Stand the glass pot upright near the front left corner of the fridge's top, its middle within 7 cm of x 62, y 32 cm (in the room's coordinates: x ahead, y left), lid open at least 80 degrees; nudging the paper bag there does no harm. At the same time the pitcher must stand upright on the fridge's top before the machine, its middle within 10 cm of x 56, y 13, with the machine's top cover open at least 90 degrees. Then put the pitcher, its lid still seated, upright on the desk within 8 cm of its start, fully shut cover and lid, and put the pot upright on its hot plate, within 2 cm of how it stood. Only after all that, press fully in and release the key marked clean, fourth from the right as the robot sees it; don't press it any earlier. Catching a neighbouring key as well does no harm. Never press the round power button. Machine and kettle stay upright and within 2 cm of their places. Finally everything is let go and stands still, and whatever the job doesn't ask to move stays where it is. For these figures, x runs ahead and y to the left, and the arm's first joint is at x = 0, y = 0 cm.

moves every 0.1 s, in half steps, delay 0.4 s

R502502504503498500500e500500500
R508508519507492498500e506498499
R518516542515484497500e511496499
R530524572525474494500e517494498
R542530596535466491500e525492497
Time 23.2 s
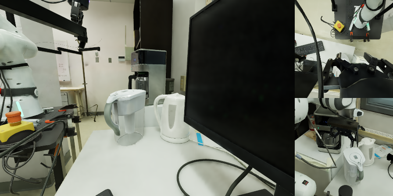C511 R429463398481598496463496593088e321391400

R550536618541458489500e532490497
R555538631548454484500e538488497
R559538642552452479500e542488498
R561536646554452476500e545488497
R562534648555454472500e548488500
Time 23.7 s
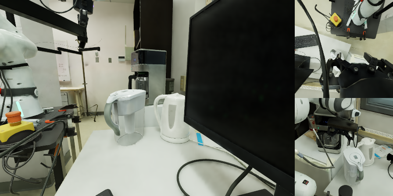C511 R432466409484598507452486586088e323391399

R564532642553456468500e550488501
R566530633551462464500e552490502
R566530620548468461500e550490504
R566532604543474458500e549492505
R564536588536480457500e548494507
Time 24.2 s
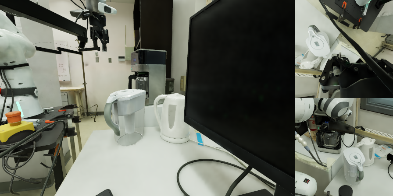C511 R443473437491593536427469561088e331389400

R560540570528486458500e547494509
R555544553521492460500e545496510
R549548538517494462500e543496510
R543550523510498465500e540498511
R535550510505500468500e534498511
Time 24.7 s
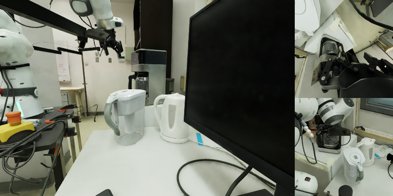C511 R455479460505578562410476537088e341387401

R529548502501502473500e530498511
R521542499497502478500e524500508
R516532495496502482500e518500506
R512522494497500488500e513500503
R508510496497500490500e507500501
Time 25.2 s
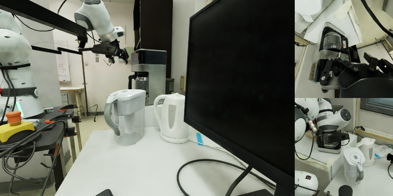C511 R462487466518572567407491535088e347386404

R506504495498500493500
R505500497499500494500
R504498498
R504498498
R504498498
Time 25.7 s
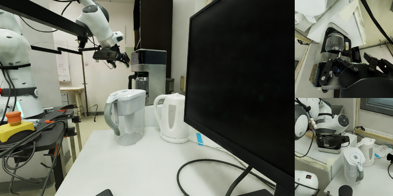C511 R464493466524571566407498536088e351386405

hold
hold
hold
hold
hold
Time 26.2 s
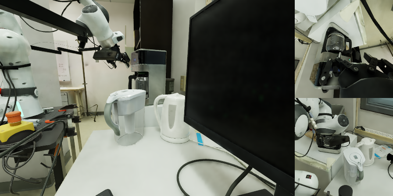C511 R465493465525571566407499536088e351386405

R501510511501498498460
R503520522503496500460
R509542540503494500460
R515560552503492500463
R523566558503490500472
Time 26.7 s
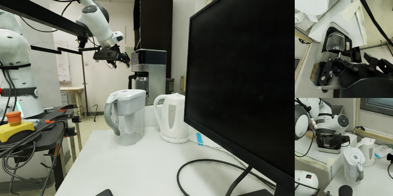C511 R465493466525571566407500536084e352386406

R530564556500490500481
R532554550500490500491
R530540543503492500500
R526530538504494501500
R521522534504494501500
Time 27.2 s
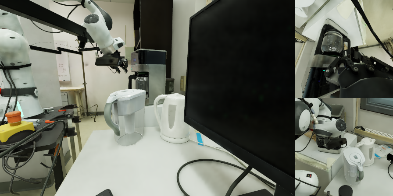C511 R464501474523568569405500532038e358386410

R517516531504494501500
R515514529504494501500
R513512528504494501500
R512512530504494501500
R511514529506494502500
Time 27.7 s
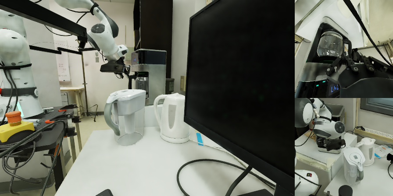C511 R467507478522569569404501529038e366388416

R510510526506496502500
R510508520504496501500
R509502517
R508500516
R506498518
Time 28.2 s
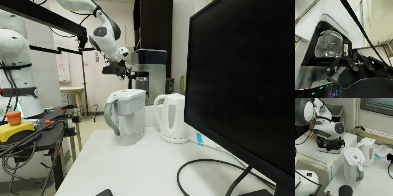C511 R468510481521568570404501528038e369389419

R505498516
R506500512
R505500506
R504500501
R502500497
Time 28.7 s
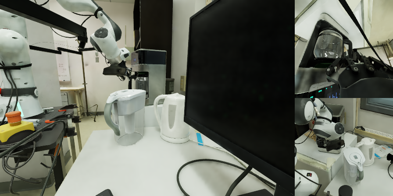C511 R468510482520568571404501527038e370389420

R501498496
hold
hold
hold
hold
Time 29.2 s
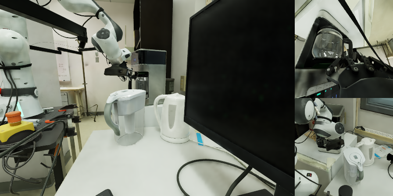C511 R469511484519567572403500526038e371390421

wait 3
R499506507
R500512516
R502524527
R506536535500502500500
R510546539
R514552541
R514542531
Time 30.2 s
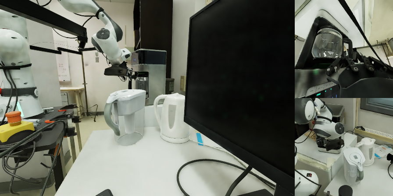C511 R469511485519566572403500526038e372390421

R515540529
R515536527
R514530521
R512530520494500498500
R511528519494502498500
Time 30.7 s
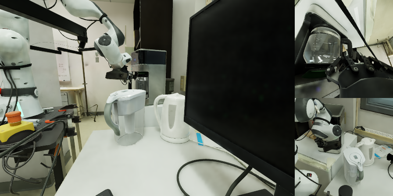C511 R469516491519565573404498527038e376392426

R509526517494502498500
R509526515494502498500
R507526513492500497500
R507526513492500497500
R507526513492502497500
